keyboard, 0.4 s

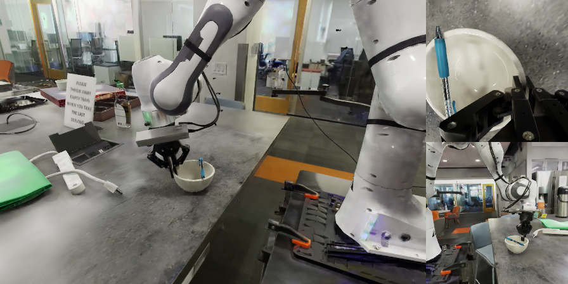R -107 409 704, 19 98 2, -98 19 -9, 8. Camera 461, 1 39 92, 100 -3 0

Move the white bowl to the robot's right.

> d7 r17 w18 x8
